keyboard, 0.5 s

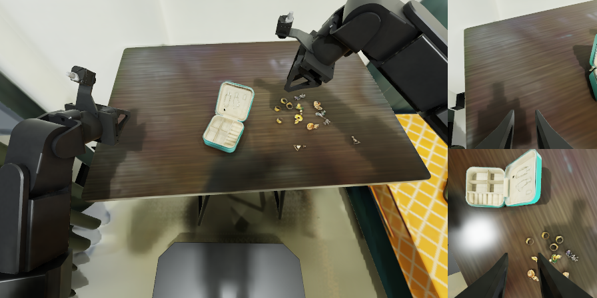R 156 318 364, -37 91 16, 34 -2 94, 33. L -236 360 303, 22 57 79, 96 0 -27, 24. Base. Camera 486, 0 86 50, 100 0 0

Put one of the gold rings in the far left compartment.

R> d12 f45 w5 q16 l10 z7
